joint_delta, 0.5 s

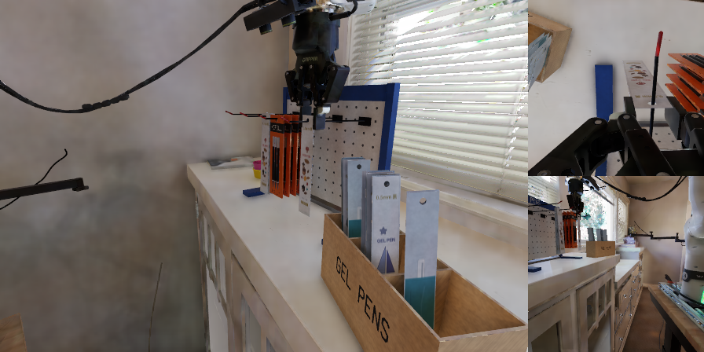R joints -14 4 0 -95 -1 101 -1, 572 -147 227, 0 0 -100, 22 98 0, 33. Camera 163 -463 272, 66 70 -27, 73 -68 0

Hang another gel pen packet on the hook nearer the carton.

R501510500509500502502486
